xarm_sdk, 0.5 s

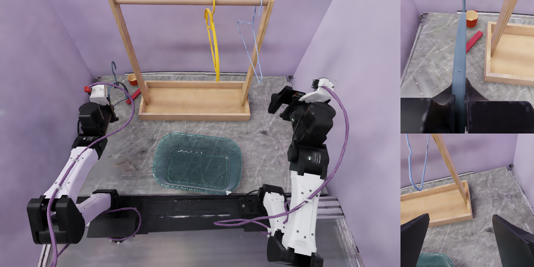R 253 -331 393, 99 -10 -11, -13 -97 -22, 87. L 361 314 231, 97 7 -24, 7 -100 0, 6. Camera -195 -33 940, 51 -2 -86, -3 -100 1
right.set_servo_cartesian([253.5, -331.2, 393.5, -115.7, -75.6, -70.9])
right.set_gripper_position(850)
left.set_servo_cartesian([361.4, 314.3, 230.8, 179.7, -75.9, 4.4])
left.set_gripper_position(57)

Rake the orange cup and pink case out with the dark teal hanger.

right.set_servo_cartesian([253.4, -331.2, 393.6, -115.6, -75.6, -71.0])
left.set_servo_cartesian([322.7, 311.6, 276.8, 179.6, -83.3, 7.1])
left.set_gripper_position(0)
